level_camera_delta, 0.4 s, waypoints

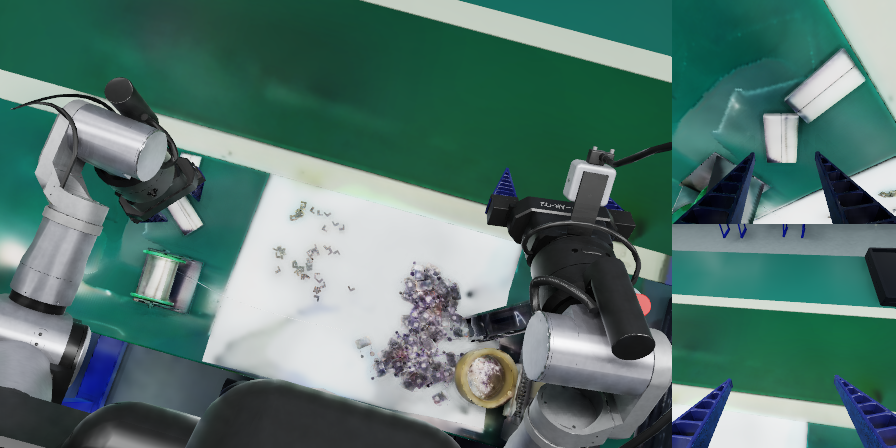R 271 790 187, 8 60 80, 99 3 -12, 103. L -256 1021 196, 5 100 -7, 84 0 55, 60. Camera 1056, 0 99 16, 100 0 0

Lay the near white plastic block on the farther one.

L496526497499501501499
